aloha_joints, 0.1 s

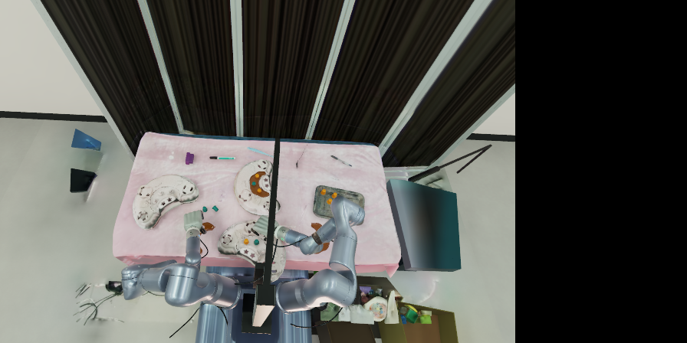R joints 75 -83 -5 -115 -38 51 -51, 277 -10 81, -34 18 -93, 50 86 -2, 27, tips -20 95 118, -36 121 139, -40 79 98, -50 82 79, -68 78 74. L joints -5 -98 -28 -114 37 71 69, 330 267 58, 10 -32 -94, 96 29 1, 59, tips -9 82 127, 6 134 142, 15 78 86, 28 81 72, 46 79 68. Camera -146 24 1382, 51 0 -86, 4 -100 3
[-0.096, -1.714, -0.488, -1.981, 0.645, 1.235, 1.213, 0.57, -0.009, 0.082, 0.127, 0.006, 0.134, 0.142, 0.015, 0.078, 0.086, 0.028, 0.081, 0.072, 0.046, 0.079, 0.068, 1.307, -1.455, -0.092, -2.001, -0.657, 0.887, -0.895, 0.25, -0.020, 0.095, 0.118, -0.036, 0.121, 0.139, -0.040, 0.079, 0.098, -0.050, 0.082, 0.079, -0.068, 0.078, 0.074]

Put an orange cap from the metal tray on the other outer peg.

[-0.096, -1.714, -0.488, -1.981, 0.645, 1.235, 1.213, 0.57, -0.009, 0.082, 0.127, 0.006, 0.134, 0.142, 0.015, 0.078, 0.086, 0.028, 0.081, 0.072, 0.046, 0.079, 0.068, 1.228, -1.416, -0.105, -1.992, -0.682, 0.909, -0.854, 0.33, -0.020, 0.095, 0.118, -0.036, 0.122, 0.139, -0.040, 0.079, 0.098, -0.051, 0.082, 0.079, -0.068, 0.078, 0.074]
